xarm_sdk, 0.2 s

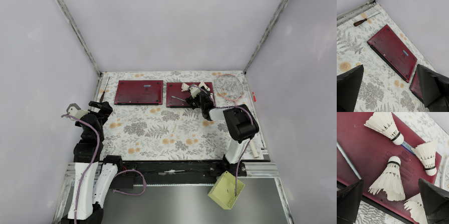R 454 -164 78, 86 27 -43, 45 -79 42, 87. L 220 344 314, 90 38 -22, 43 -66 61, 87. Camera -185 6 982, 50 2 -86, 0 -100 -2
right.set_servo_cartesian([453.6, -164.2, 78.2, 135.5, -53.4, 68.3])
right.set_gripper_position(850)
left.set_servo_cartesian([219.7, 344.3, 314.0, 109.9, -49.3, 97.4])
left.set_gripper_position(850)

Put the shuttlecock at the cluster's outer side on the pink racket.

right.set_servo_cartesian([446.9, -170.0, 57.4, 138.1, -52.1, 64.9])
left.set_servo_cartesian([219.7, 344.3, 314.1, 109.8, -49.3, 97.4])
